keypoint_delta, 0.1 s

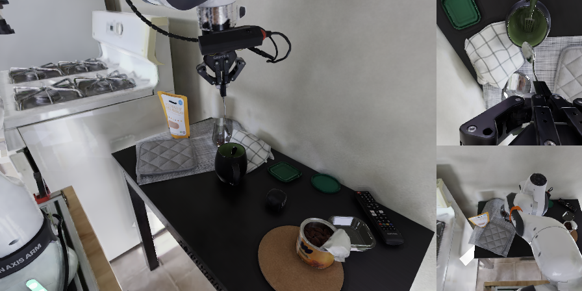R 13 221 631, 9 98 19, -97 12 -19, 4. Camera 507, 0 54 84, 100 0 0

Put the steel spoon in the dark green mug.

R498497456497498512507498511
